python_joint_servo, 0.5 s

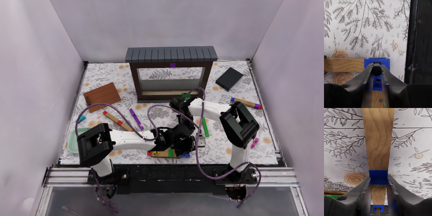R joints 43 108 70 -52 0 40, 209 -79 24, 0 1 -100, 6 -100 -1, 20. L joints -71 94 52 -4 11 12, 111 -86 64, 4 -71 -70, -100 -5 -1, 12. Camera -179 23 949, 51 2 -86, 0 -100 -2
right.servo_j([0.753, 1.881, 1.229, -0.909, -0.006, 0.691])
right.gripper.move(0.020)
left.servo_j([-1.237, 1.640, 0.915, -0.073, 0.199, 0.210])
left.gripper.move(0.012)

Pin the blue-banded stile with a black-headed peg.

right.gripper.move(0.000)
left.servo_j([-1.236, 1.610, 0.949, -0.135, 0.199, 0.211])
left.gripper.move(0.000)
